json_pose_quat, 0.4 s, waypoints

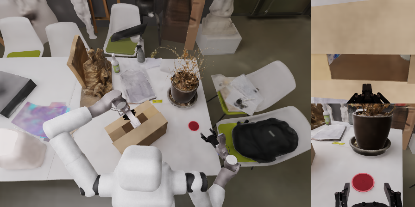R 364 -437 130, 89 37 -27, 38 -92 -1, 70. L 428 93 250, 3 -16 -99, -56 82 -15, 0. Camera -95 -42 1305, 52 -2 -86, -3 -100 1
{"right": {"position": [0.364, -0.437, 0.130], "rotation": [0.120, -0.782, -0.154, -0.592], "gripper": 0.070}, "left": {"position": [0.428, 0.093, 0.250], "rotation": [0.006, 0.293, -0.953, 0.080], "gripper": 0.000}}

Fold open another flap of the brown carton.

{"left": {"position": [0.407, 0.084, 0.232], "rotation": [0.127, 0.285, -0.934, 0.175]}}
